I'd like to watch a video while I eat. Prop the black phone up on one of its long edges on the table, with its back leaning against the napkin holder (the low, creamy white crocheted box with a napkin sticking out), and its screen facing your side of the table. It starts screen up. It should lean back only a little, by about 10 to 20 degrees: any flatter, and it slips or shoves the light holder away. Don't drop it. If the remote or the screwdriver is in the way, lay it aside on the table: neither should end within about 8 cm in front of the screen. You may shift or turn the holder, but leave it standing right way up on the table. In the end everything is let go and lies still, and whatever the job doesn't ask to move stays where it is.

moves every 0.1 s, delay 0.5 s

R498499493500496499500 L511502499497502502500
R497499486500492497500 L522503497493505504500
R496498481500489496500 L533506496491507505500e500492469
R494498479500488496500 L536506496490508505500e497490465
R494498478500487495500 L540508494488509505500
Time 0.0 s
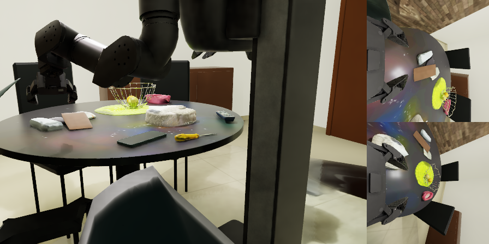C513 R518506610433559546557501582092e582500514 L390541500465559573591503541093e485501410

R494498476500487495500e524491513 L540506496488509506500
R496498481500489496500e520492511 L534505498491508505500
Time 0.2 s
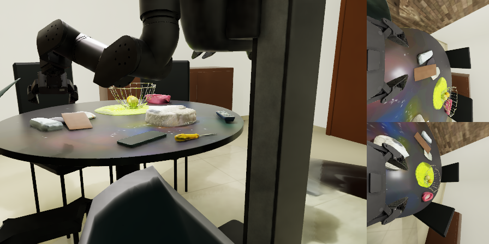C513 R517506608432560542553500585092e584500515 L394542499465561571592507539093e485501407

R496499481500489496500 L534505498492509504500
R495499477499487495500 L536506495490509504500e489490480
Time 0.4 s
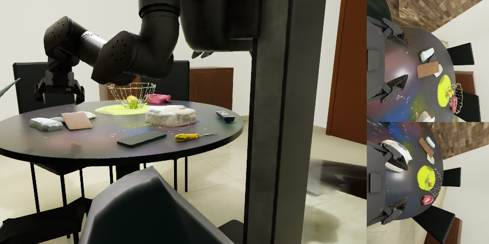C513 R516505604430562536545499589092e588499517 L400543498466565569593513534093e485499401

R495499481500489496500 L531505497492508503500e488491484
R495499481500488496500 L532505498492510502500
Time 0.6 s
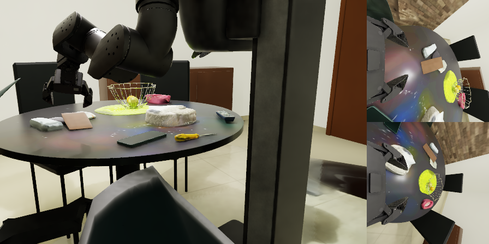C513 R515505599429564530537498593092e592497519 L407544497467569564594520527093e485498397

R494500474499486495500 L535508495491512501500
R496500482500490497500 L527506498494509500500
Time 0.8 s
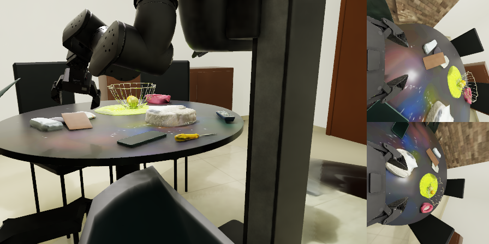C513 R514505595429566524530497595092e596496521 L413545497468571562595524521093e485496393

R495502481500489497500 L525506497494510498500
R495505475500486495500 L530507496493514497500
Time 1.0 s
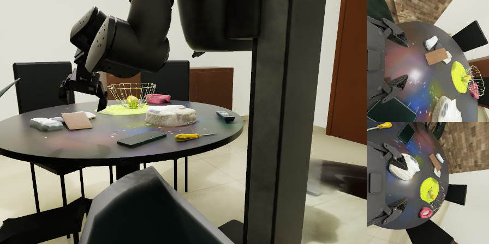C513 R513504591429568518522496598092e598494523 L420546496470574560595527514093e482494390

R494509471500483494460 L532507497492517496500
R493511470500483494460e513487515 L531508496492517495500
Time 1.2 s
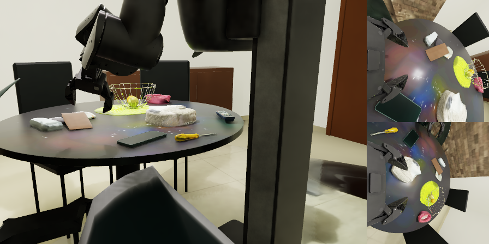C513 R512504586430571511512497599092e600493525 L426547495474578557596529505093e480493388

R493514471499484494460e513485516 L529507497493517495500
R494515472500483494473 L530508496493517494500
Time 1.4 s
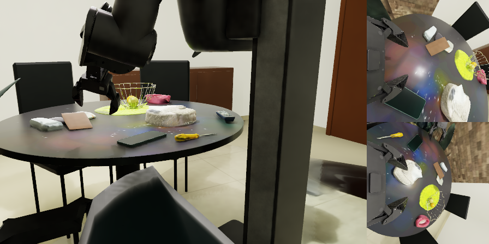C513 R511504583431572506505496600092e602491527 L431549494479581555596527498093e476491386

R494516473500484494488 L529508496493516494500
R495515475499486494495 L525507497493514496500
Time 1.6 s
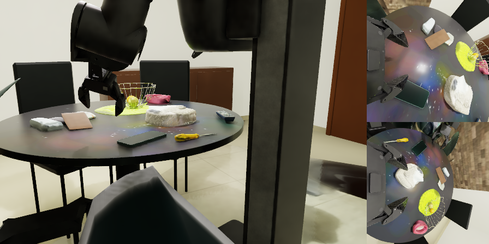C513 R510506577434575498492496600088e604490529 L438550493488584553596524485093e471490385

R496510482499490496500e503489514 L518505498495510497500
R497508486499491497500e504489513 L514504498496508498500
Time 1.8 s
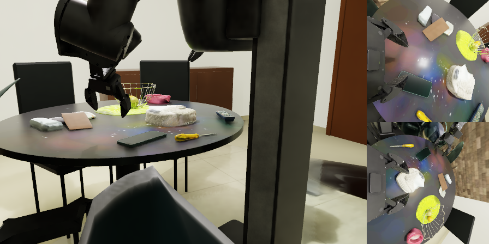C513 R509508571437577490481497598056e606487532 L444552493497587549594519472093e466488385

R499507488500492497500 L514504498497508498500
R498507488500493497500 L512504498497507498500
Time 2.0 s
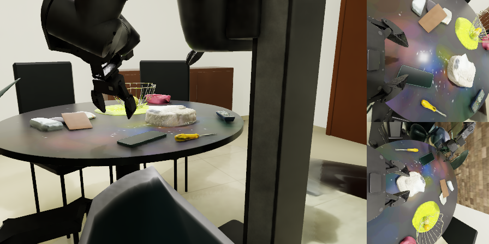C513 R507512566442580483469498595046e607485534 L450553492507589544591513461093e461486386

R498505490500495498500 L509503498498505498500
R499504493500496499500 L507502499498504498500
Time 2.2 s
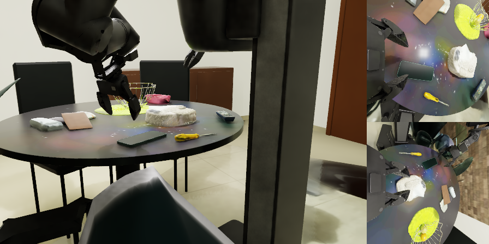C513 R506514561446581478462500592045e607484537 L454554491512591540588509454093e457485388

R499504494500496499500e503491509 L507502499498504499500
R499504495500497498500e503490511 L506502499498504499500
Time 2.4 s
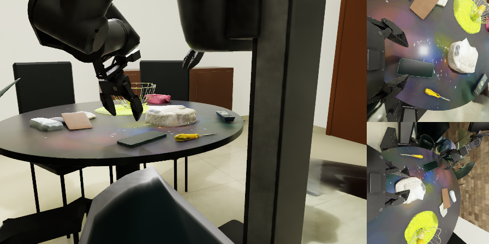C513 R506515559449582475457500590045e608482539 L457555491516591538586506449093e455485389

R500504496500497498500 L506502498498504499500
R499504494500496499500 L505502499499503499500
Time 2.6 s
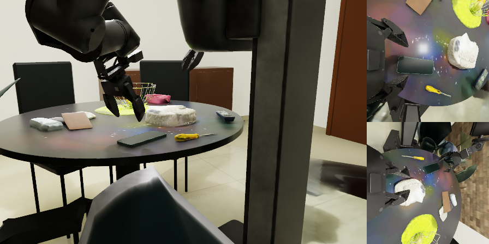C513 R505516557451583473453501588045e607482539 L459556491518592535584504445093e454484390

R500503495500497499500 L505502499499503499500
R500502497 L503501499
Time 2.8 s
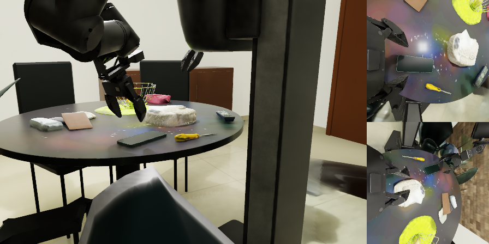C513 R505517555452583471451501587045e607480541 L461556491520592534582503443093e453484390

hold
hold
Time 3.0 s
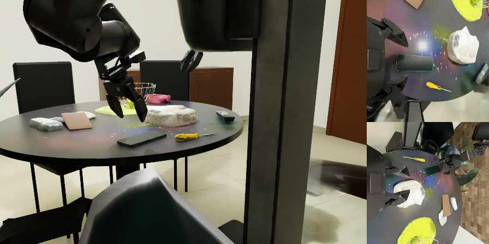C513 R505517554454584471449502586045e608479542 L462556490522592532581501441093e452484391

hold
hold
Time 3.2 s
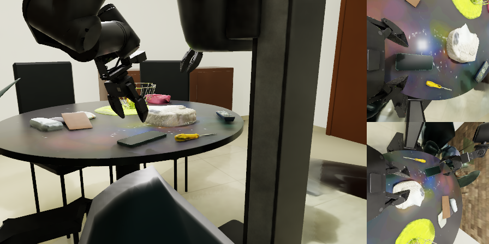C513 R505518553455584470447502585045e607479543 L463557490523592531580500439093e452484391

L501513500
L502526501500502500500
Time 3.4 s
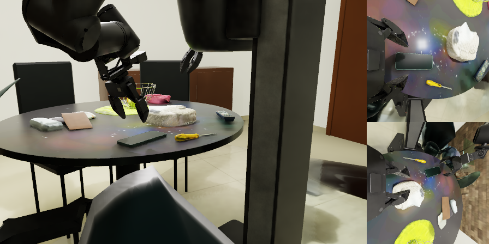C513 R505518553455584470447502585045e607479543 L463557490524592531579500439093e451484392

L506534501
L506535501
L506527501
L505519501
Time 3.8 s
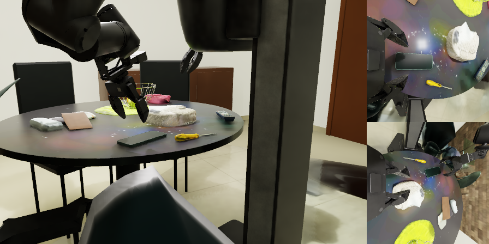C513 R505518553455584470447502585045e607479543 L463558491523592531579501439093e452485392

L503511501
L502506501
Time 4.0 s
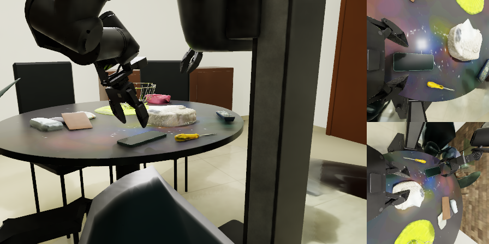C513 R505518553455584470447502585045e607479543 L463565491524592531578501437093e453486393

L501502502500501500473
L501501502500501500473
